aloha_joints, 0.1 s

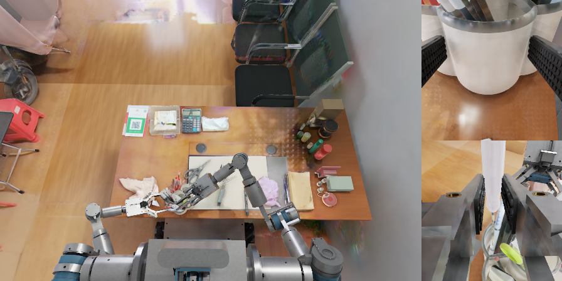R joints 134 -95 -116 -67 78 102 -76, 252 113 190, -44 75 -49, 86 51 2, 15. L joints -74 -102 66 -112 -66 101 92, 298 182 51, 25 -91 -34, -96 -27 0, 74. Camera 55 -37 1365, 41 0 -91, 1 -100 0
[-1.289, -1.781, 1.155, -1.951, -1.157, 1.762, 1.601, 0.79, 2.342, -1.658, -2.021, -1.176, 1.361, 1.781, -1.319, 0.16]

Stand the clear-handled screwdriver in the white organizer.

[-1.289, -1.781, 1.155, -1.951, -1.157, 1.762, 1.601, 0.59, 2.330, -1.651, -2.029, -1.164, 1.355, 1.770, -1.339, 0.00]
